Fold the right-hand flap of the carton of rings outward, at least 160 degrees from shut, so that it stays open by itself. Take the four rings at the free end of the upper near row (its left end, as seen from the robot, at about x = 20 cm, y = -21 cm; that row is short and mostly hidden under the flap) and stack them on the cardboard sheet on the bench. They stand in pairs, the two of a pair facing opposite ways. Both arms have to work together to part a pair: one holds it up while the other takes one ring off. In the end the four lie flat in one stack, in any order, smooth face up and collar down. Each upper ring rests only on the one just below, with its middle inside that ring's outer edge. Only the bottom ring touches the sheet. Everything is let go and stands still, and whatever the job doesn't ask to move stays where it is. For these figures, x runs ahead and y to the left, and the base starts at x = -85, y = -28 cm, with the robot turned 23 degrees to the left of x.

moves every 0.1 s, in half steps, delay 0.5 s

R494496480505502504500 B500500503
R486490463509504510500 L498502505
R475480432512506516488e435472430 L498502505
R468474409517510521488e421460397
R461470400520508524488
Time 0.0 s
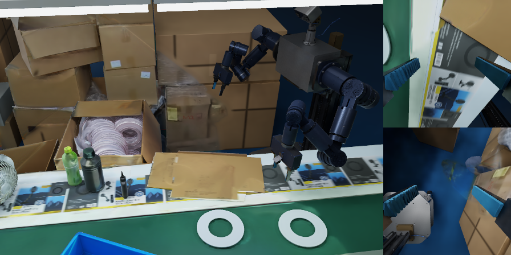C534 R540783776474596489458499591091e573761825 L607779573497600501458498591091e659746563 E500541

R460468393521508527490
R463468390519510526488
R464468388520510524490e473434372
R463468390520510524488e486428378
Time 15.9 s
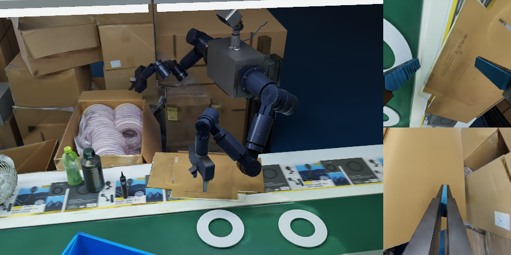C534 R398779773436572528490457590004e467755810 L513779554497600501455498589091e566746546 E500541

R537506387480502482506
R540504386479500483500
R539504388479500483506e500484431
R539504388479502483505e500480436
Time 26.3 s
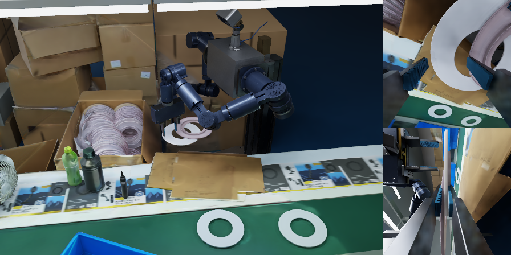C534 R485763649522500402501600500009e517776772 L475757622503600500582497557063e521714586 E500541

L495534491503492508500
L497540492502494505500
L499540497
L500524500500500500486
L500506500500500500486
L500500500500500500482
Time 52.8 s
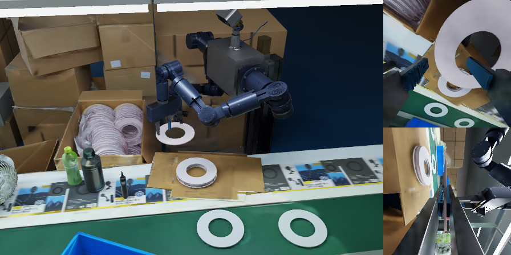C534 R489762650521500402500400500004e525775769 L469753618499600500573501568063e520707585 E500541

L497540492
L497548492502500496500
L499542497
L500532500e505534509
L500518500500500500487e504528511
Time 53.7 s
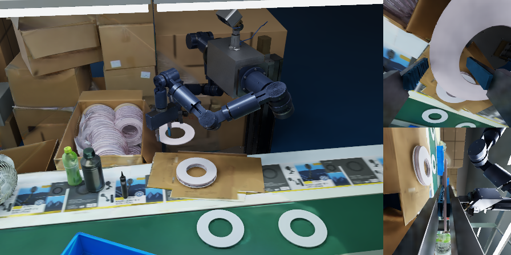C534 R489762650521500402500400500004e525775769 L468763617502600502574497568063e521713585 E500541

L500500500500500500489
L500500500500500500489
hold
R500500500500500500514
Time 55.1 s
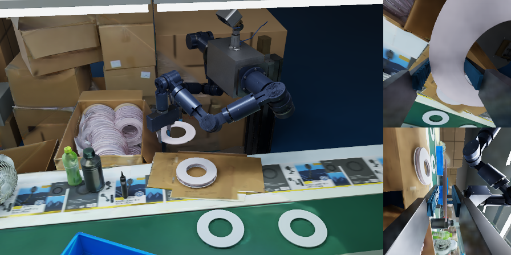C534 R488761657521499402500400501021e525775773 L470765615501600502575498566048e523718583 E500541

L566544403498514499490e579522405
L545556435500508500490e567518430
L522568464
L511554487
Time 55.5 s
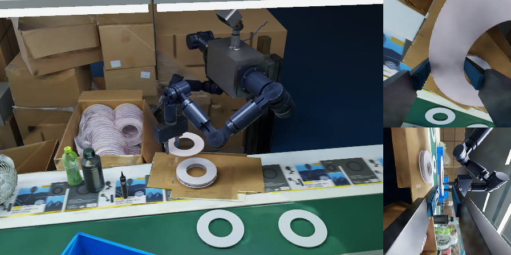C534 R487762665520500402500400500021e526776780 L481771598499600502580500561048e532728568 E500541

L504536497
L500518500500502500514
L500502500
L500498500500500500507
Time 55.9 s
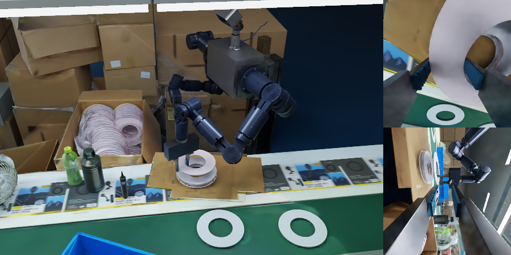C534 R487762664521500402500400500021e526776780 L492782580499600500584500555048e546735552 E500541

hold
L500482500e495500506
L500464500e489490504
L500444500
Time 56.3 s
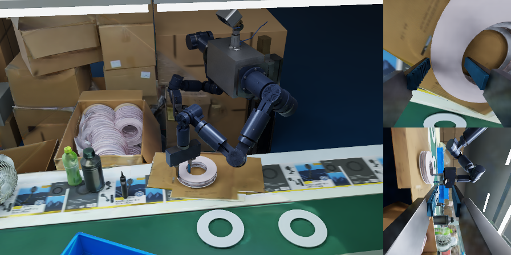C534 R487762664521500402500400500021e526776780 L494788580499600501584500554059e550738551 E500541

L500426500
L500438500
L498456499e488456483
L498478499e497468483
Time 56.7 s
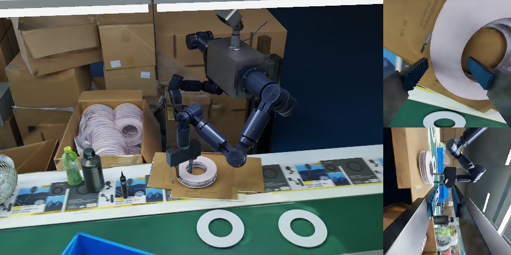C534 R487762664521500402500400500021e526776780 L494786579500600501584500554063e550738551 E500541

L501494498
hold
hold
hold
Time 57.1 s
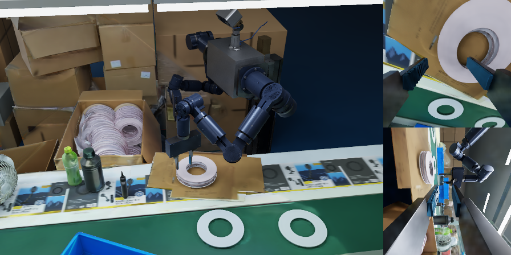C534 R487762664521500402500400500021e526776780 L494774579500600500584500554063e546732551 E500541

hold
hold
hold
hold
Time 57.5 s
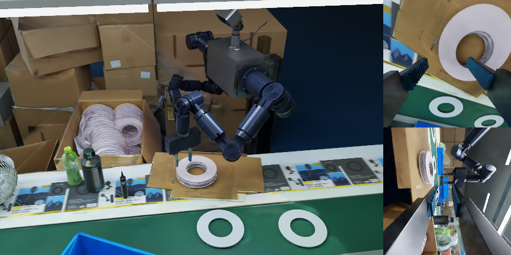C534 R487762664521500402500400500021e526776780 L494770580499600501585500553063e545728550 E500541

hold
hold
hold
hold
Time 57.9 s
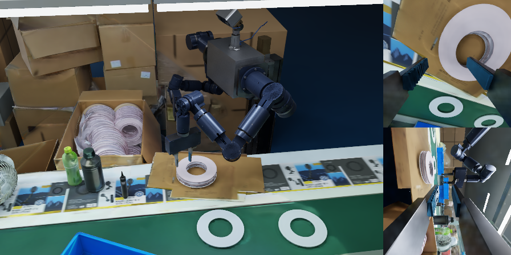C534 R487762664521500402500400500021e526776780 L494770580499600501585500553063e545728550 E500541

hold
hold
hold
hold
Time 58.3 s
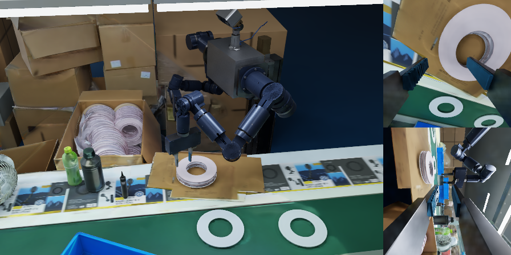C534 R487762664521500402500400500021e526776780 L494770580499600501584500553063e545728550 E500541

done
